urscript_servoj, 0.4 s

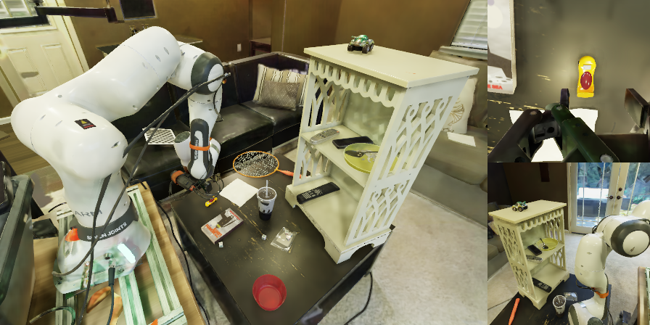R joints 26 67 10 -106 -111 168 121, 348 357 116, 19 8 -98, -32 95 2, 57. Camera 83 -496 912, 41 70 -59, 86 -51 -2
servoj([0.4503, 1.1608, 0.1749, -1.8549, -1.9321, 2.9244, 2.1097])
rq_move(86)

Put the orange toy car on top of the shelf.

servoj([0.4644, 1.2671, 0.1792, -1.7310, -1.9744, 2.8879, 2.1527])
rq_move(85)
